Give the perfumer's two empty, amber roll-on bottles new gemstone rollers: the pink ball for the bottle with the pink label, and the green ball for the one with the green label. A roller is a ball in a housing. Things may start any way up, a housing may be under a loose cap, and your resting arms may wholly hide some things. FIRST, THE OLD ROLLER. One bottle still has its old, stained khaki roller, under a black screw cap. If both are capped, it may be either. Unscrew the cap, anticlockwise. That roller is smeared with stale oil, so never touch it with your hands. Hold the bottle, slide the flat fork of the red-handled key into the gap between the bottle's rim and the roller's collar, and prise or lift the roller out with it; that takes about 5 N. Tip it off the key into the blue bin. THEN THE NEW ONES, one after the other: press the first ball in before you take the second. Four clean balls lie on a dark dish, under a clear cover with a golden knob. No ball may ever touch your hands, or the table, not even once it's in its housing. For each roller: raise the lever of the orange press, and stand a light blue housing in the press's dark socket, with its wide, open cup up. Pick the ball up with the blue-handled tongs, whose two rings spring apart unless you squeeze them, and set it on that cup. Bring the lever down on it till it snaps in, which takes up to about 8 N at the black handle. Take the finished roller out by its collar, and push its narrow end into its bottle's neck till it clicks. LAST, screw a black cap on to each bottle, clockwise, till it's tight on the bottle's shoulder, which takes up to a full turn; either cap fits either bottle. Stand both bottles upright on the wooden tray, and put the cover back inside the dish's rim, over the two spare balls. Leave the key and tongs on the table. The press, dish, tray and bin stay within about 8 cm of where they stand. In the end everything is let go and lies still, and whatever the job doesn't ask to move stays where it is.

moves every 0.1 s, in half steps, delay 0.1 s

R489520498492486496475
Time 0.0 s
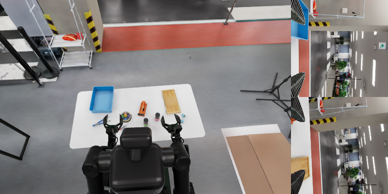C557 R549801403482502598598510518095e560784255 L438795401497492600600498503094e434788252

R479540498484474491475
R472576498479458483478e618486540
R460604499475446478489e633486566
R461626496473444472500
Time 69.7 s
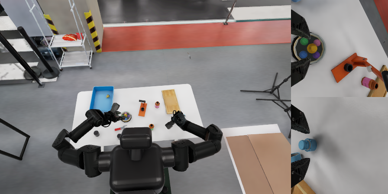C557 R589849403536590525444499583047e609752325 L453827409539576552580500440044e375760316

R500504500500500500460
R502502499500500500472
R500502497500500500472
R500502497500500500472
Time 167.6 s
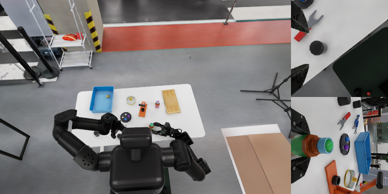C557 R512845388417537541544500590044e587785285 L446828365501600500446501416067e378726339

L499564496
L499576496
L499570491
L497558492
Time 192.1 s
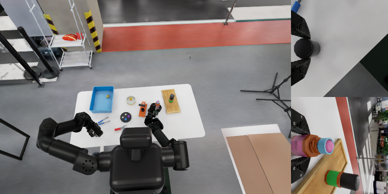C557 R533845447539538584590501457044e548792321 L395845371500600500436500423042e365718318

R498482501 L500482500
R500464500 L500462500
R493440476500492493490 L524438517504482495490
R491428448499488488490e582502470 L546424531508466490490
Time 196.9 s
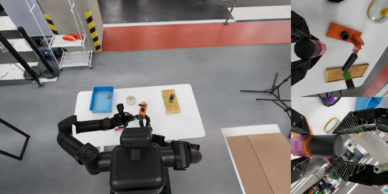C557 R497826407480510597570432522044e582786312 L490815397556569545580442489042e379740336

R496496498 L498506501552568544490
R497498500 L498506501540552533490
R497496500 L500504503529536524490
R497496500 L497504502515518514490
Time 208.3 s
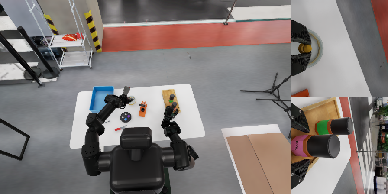C557 R571843439542538582589499455059e573791307 L467841461525576560593499463018e418759352

R494492487 L499482498500500500483
R487482475 L499462498
R474464455 L491432484502516499490
R465450439 L482414467502534499490
R468454447 L455434436503558500490
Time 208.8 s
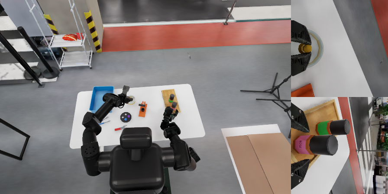C557 R567836431543538582589499454059e576791302 L465831456532577556588498452018e408756349

R474466459 L448460415503576500490
R487484478 L426488391502588503490
R493496493 L424496380502596503490
R499504498 L419508376500596503490
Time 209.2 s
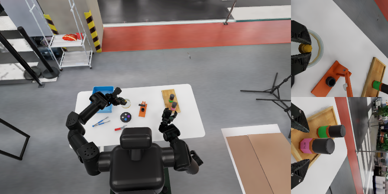C557 R564831426542538582589500455059e578790297 L454825435560575527542499409018e390749343

L419518381500592503490
L436522415501568502490
L452522445501546502490
L482514474500522500490
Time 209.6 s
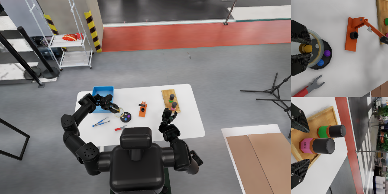C557 R564831425542538582589499455059e578790297 L441828416565576494490500400018e386747340

L497506495
L503500500
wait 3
L519502499
L534502496
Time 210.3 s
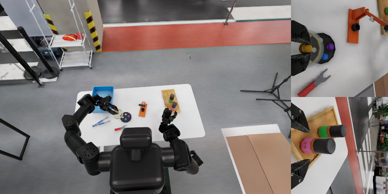C557 R564831425542538582589499455059e578790297 L441829415564576493489500401018e387748341

L564504490
L581506487
L574504487500502497490
L554502489
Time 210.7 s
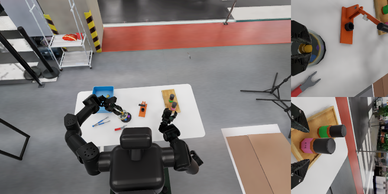C557 R564831425542538582589499455059e578790297 L454830414565576493489501401018e388749342

L523524494
L511542495
L499548496
L498540497
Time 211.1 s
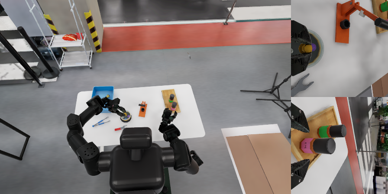C557 R564831425542538582589499455059e578790297 L457836413565575493489500401018e391751343

L500522500500500500523
L498510501500500500523
L498502501500500500520
L499502498500500500510
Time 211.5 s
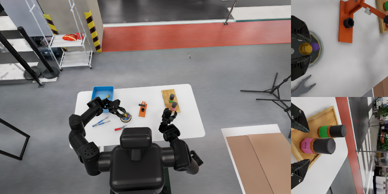C557 R564831425542538582589499455059e578790297 L457839413565575493489501401037e393753343

hold
hold
hold
hold
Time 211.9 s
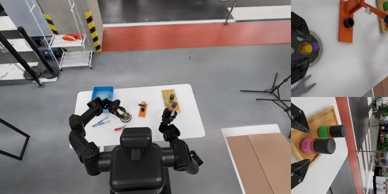C557 R564831425542538582589499455059e578790297 L458839413566575493489500401040e392753343

L490488502
L481474504
L470444506
L469420507
L468398510
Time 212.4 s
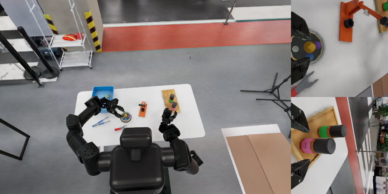C557 R564831425542538582589499455059e578790297 L452830413565575492489500401040e388749341

L468388510
L475408510
L484434509
L494468502
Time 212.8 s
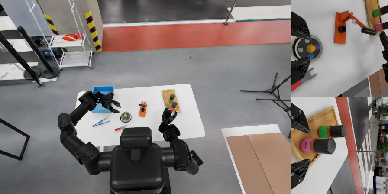C557 R564831425542538582589499455059e578790297 L447813414565575493488500401040e382742339

L497486502
hold
hold
hold
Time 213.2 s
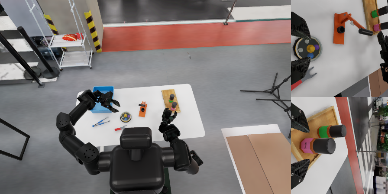C557 R564831425542538582589499455059e578790297 L447812414565575493488501401040e381740338

hold
hold
hold
hold
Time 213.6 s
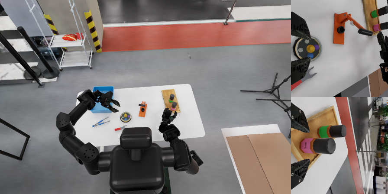C557 R564831425542538582589499455059e578790297 L447812414566575493489501401040e381740338

hold
hold
hold
hold
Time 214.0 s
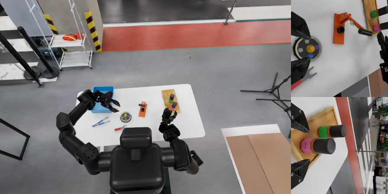C557 R564831425542538582589499455059e578790297 L447812414566575493489501401040e381740338

hold
hold
hold
hold
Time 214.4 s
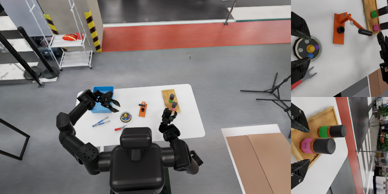C557 R564831425542538582589499455059e578790297 L447812414566575493489501401040e381740338

done
